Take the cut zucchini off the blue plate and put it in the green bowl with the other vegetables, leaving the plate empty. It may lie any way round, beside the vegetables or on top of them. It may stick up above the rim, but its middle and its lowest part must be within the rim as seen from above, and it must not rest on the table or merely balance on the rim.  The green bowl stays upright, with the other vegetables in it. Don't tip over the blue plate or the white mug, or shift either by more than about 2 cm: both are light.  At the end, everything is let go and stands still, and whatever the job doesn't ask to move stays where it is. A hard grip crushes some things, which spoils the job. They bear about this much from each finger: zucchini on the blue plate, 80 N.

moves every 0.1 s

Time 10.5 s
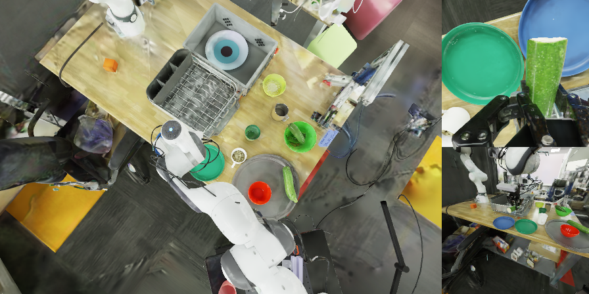C580 R466795308503600502438500578036e529690212

R594479494501512497490
R593489494502512498490
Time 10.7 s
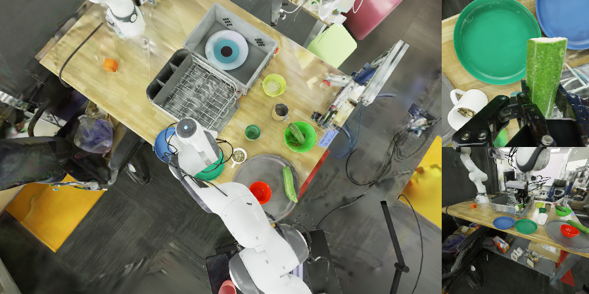C580 R478792308505600502442501581036e533684211

R590492495503512498490
R587492496503512498490e525464481
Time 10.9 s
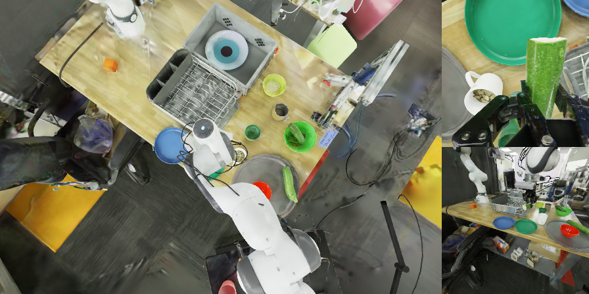C580 R493793308507600502448502585036e538678209

R585490498503513498490e522469483
R582489500503513498490
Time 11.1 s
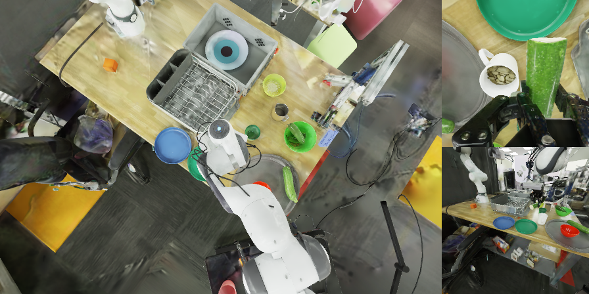C580 R512793308510599502456502590036e543672206

R580489503504512498490
R579489505504512498490
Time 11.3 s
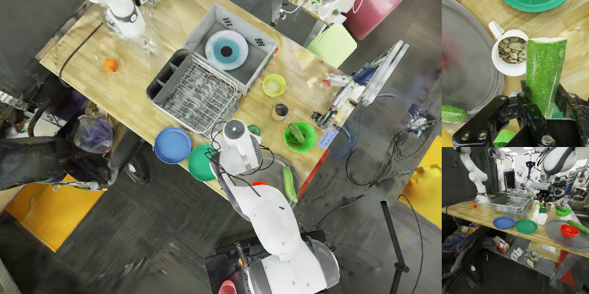C580 R527793307512599502463503593036e546670205

R579489507504512498490
R580489509504512498490
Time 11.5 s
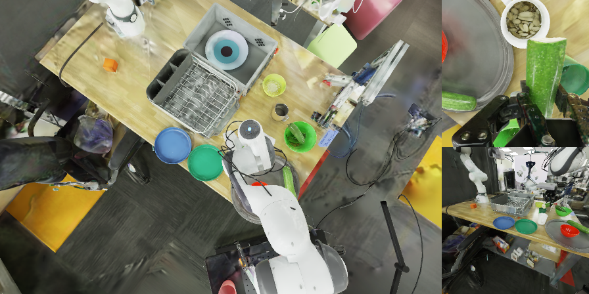C580 R537793307514599502468502595036e549668204

R580489511504512497490
R580489513503512497490
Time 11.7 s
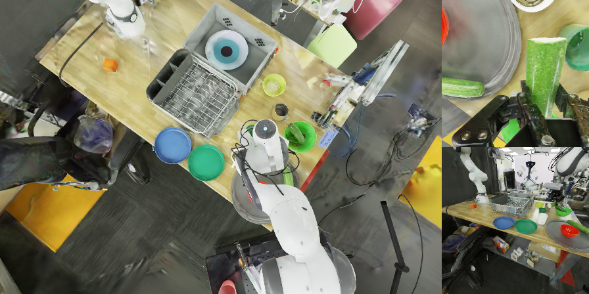C580 R555793307516599501478502597036e553666204

R580490514503511496490
R579491516503511496490
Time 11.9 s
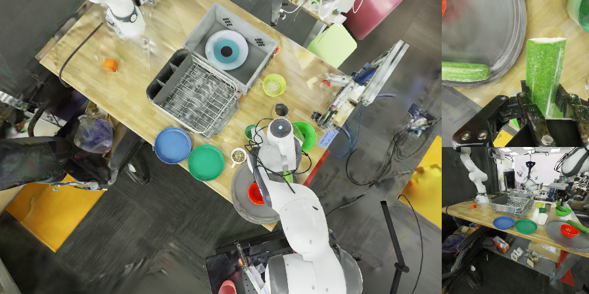C580 R569792307518598500486503599036e557666205

R576494517503510496490
R573497519503509495490
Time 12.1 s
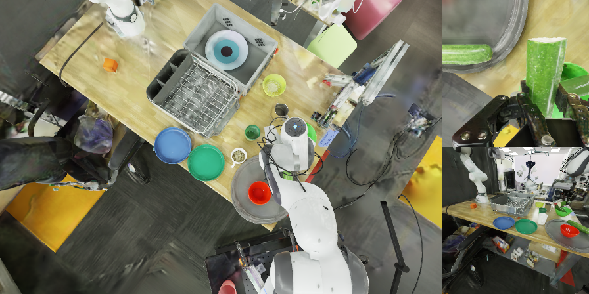C580 R582792307519598499493502600036e560666205

R564503521503507495490
R557510523503506495490
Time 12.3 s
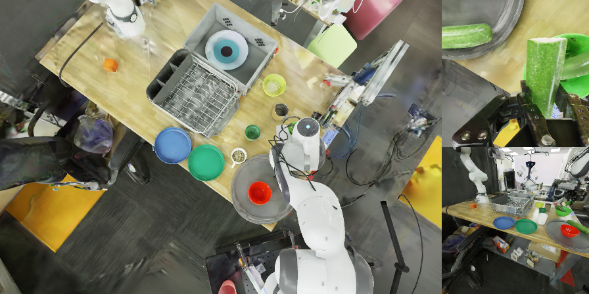C580 R591792306520598498498502600036e562666206

R541516525502504496490
R530519527502503496490
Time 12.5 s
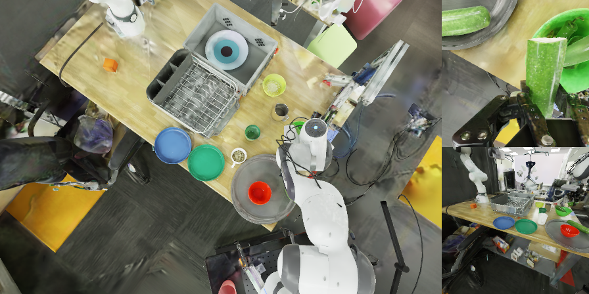C580 R599794305522598498502502600036e564668207

R515516528502501497490e495525523
R505512528502500497490e492523520
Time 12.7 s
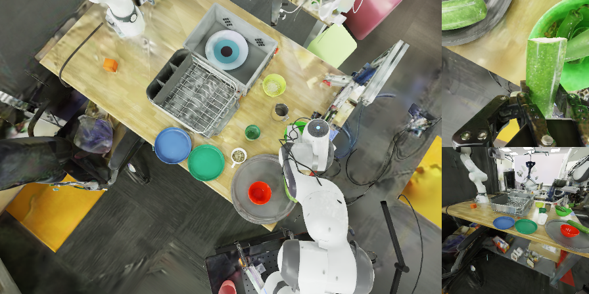C580 R604798305523597497505502600036e564670210

R498506528502499498490
R495500527502498498490
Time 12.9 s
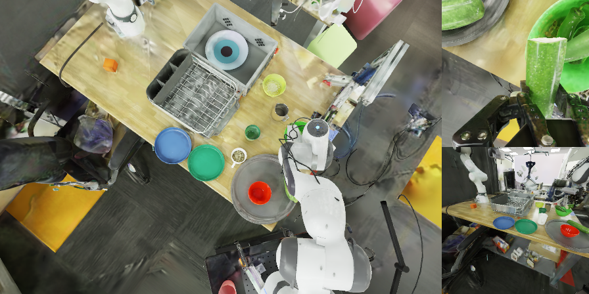C580 R604800306523597496506502600036e564672211

R495497527502498498490
R496496526502498498490
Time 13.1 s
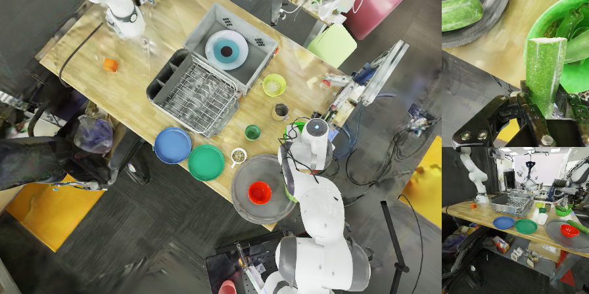C580 R604800306523597497506502600036e564672211

R497496525502498498490
R497497524502497498490
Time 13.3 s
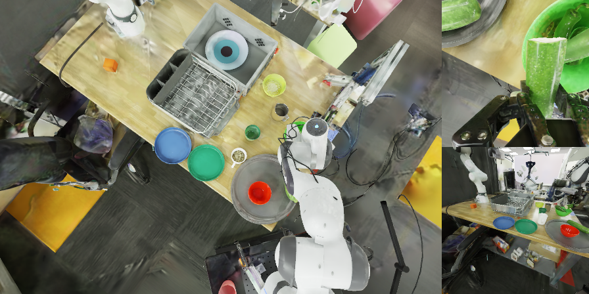C580 R603800307524597497506502600036e563672212

R497496522502498498490
R497495519
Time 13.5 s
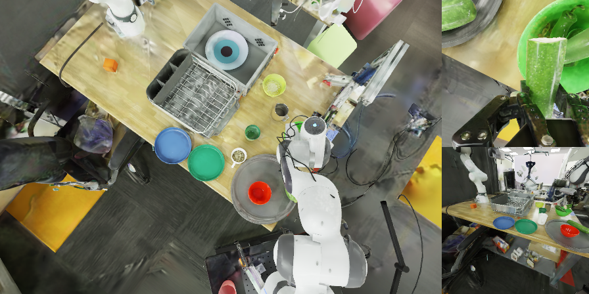C580 R603801309524597498505501600036e563674213

R499494515
R500494509
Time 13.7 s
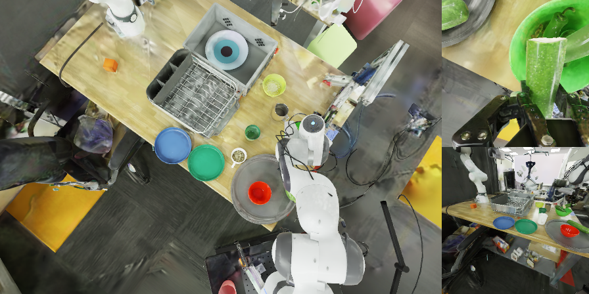C580 R603800312525597499504500600036e562675214

R501495503
R501497499
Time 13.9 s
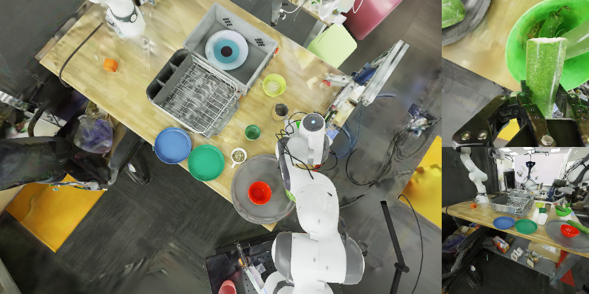C580 R603799313525597499504500600036e562675214

R500498497
R499499497
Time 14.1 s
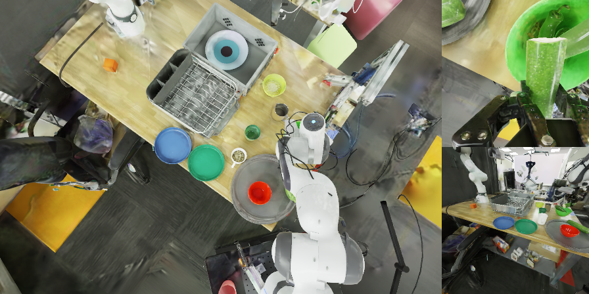C580 R603799313526597499505500600036e562675214

R499499497
R499499497
R499499497
R499499498
R499499498
R499499498
R499499498
R499499498
R501506501501499501490
R503514504
R504522505
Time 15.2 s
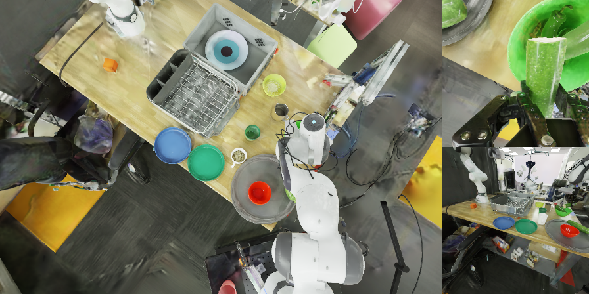C580 R603800312525597498505501600036e562675214

R504527506
R503527508
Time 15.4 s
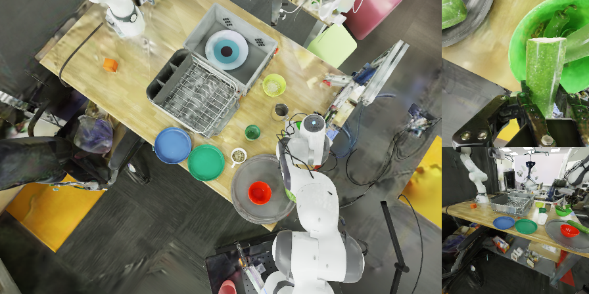C580 R604803312525597498505501600036e562676215

R502526508503498500490
R502524509503498500490
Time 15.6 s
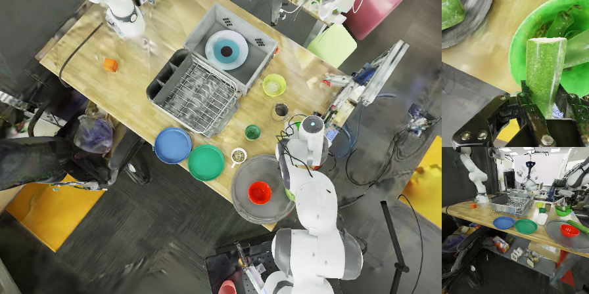C580 R604806312525597498505501600036e562678216

R501520509
R501518509
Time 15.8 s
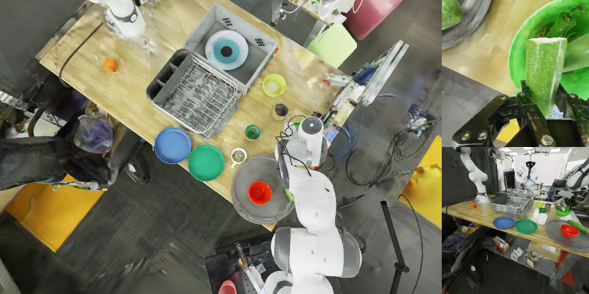C580 R604808312525597498505500600036e562679217

R501517509
R502515509
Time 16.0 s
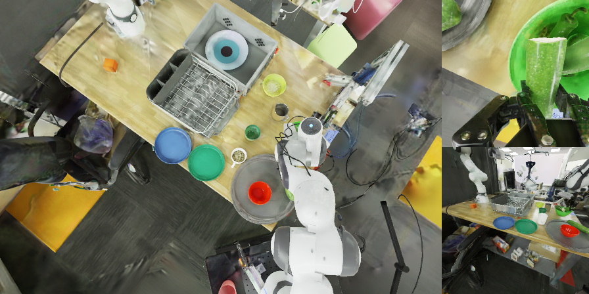C580 R604809311525597498505500600036e562679217

R501514507501499501490
R501513504
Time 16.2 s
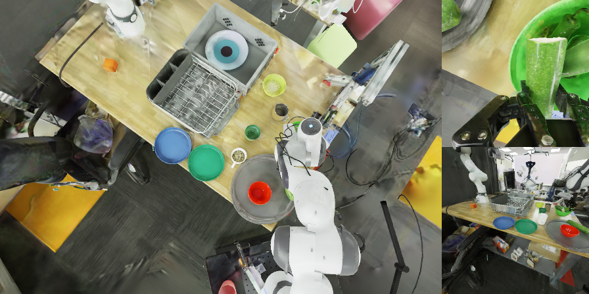C580 R604810311525597498505501600036e562680217

R500511505
R501509506
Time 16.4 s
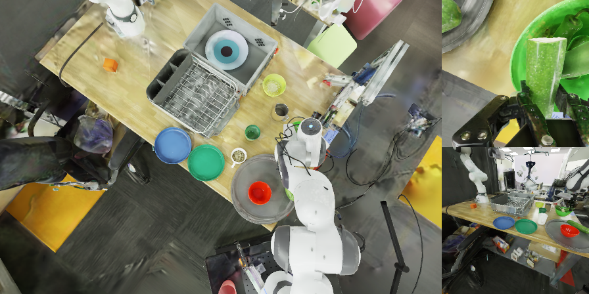C580 R604811311524597498505501600036e562680218

R501508506
R501508506
R501508506
R501508506
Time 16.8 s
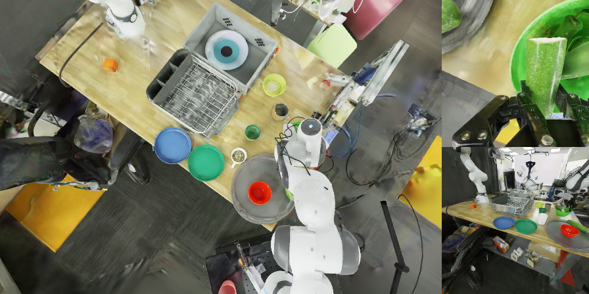C580 R604811311524597498505501600036e563680218

R501507506
R501505505
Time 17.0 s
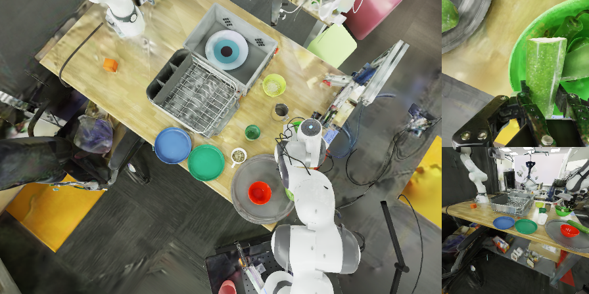C580 R604812311524597499504500600036e563681218

R501502504
R500500504
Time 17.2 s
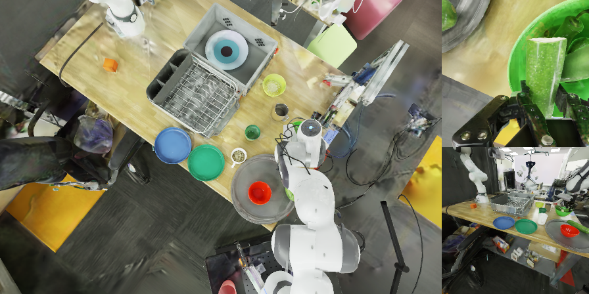C580 R604813312524597499504500600036e563681218

R500499503
R500499503
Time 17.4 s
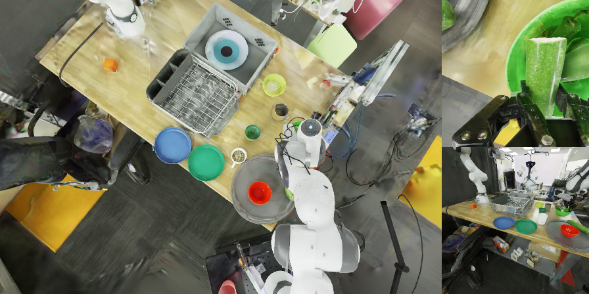C580 R604813312524597500504499600036e563681218

hold
hold
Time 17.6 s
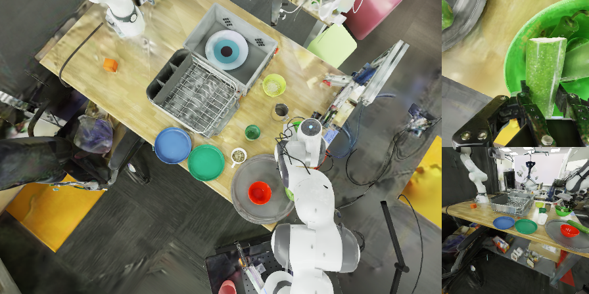C580 R604813313524597500504499600036e563682219

hold
hold
hold
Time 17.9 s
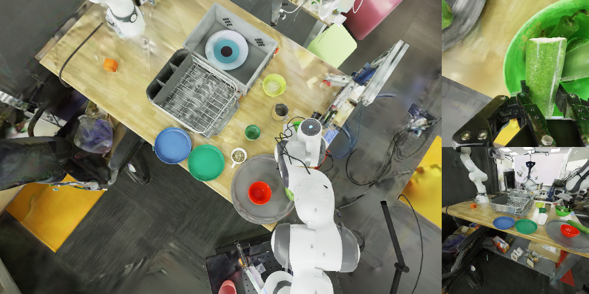C580 R604813313524597500504499600036e563682219

R499500498499500500517
R499500498499500500517
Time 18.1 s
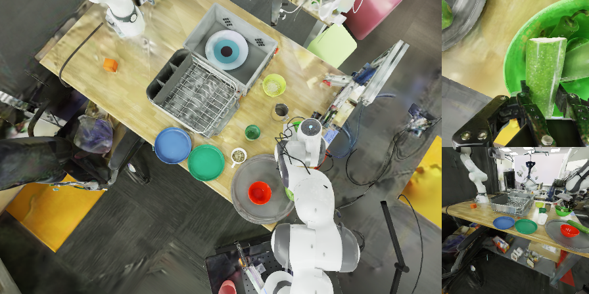C580 R604813313524597500503499600039e563682219

R500500498499500500517
R500500498499500500511
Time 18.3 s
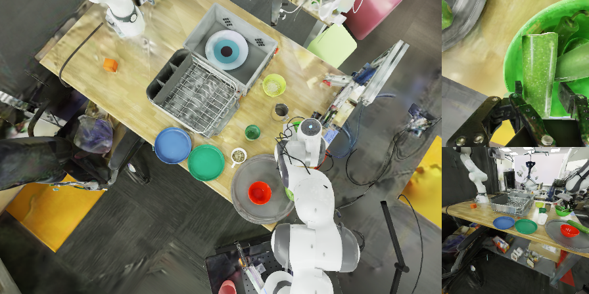C580 R604813313524597500503499600052e563682219

hold
hold
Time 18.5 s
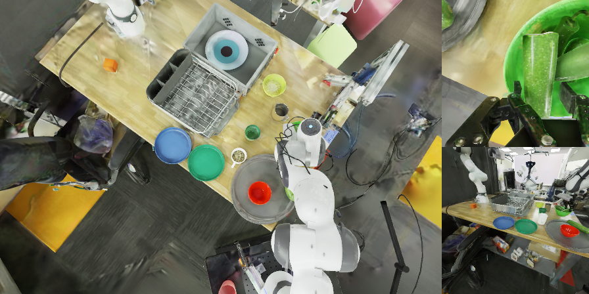C580 R604813313524597500503500600053e563682219

hold
hold
